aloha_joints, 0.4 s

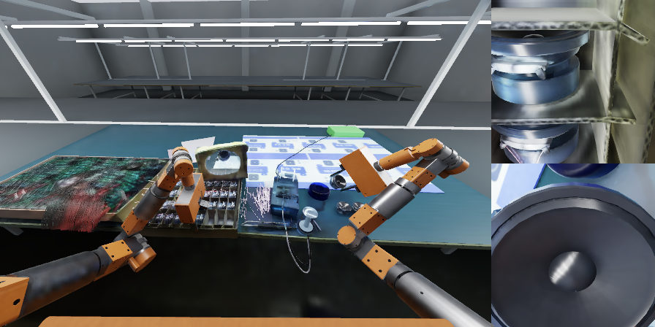R joints 152 -93 -53 -100 -9 132 26, 555 -386 185, 50 27 -82, -69 -45 -57, 59. L joints -133 -93 132 -107 -38 136 27, 452 191 87, 1 -1 -100, -100 3 -1, 88. Torso joints 33. Base. Camera 54 0 612, 83 0 -56, 0 -100 0
[-2.322, -1.631, 2.312, -1.868, -0.665, 2.372, 0.463, 1.00, 2.659, -1.624, -0.921, -1.750, -0.166, 2.306, 0.453, 0.67, 0.033, 0.000, 0.000, 0.000]

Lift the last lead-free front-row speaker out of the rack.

[-2.289, -1.610, 2.331, -1.874, -0.642, 2.335, 0.476, 1.00, 2.653, -1.611, -0.981, -1.678, -0.216, 2.305, 0.452, 0.20, 0.033, 0.000, 0.000, 0.001]
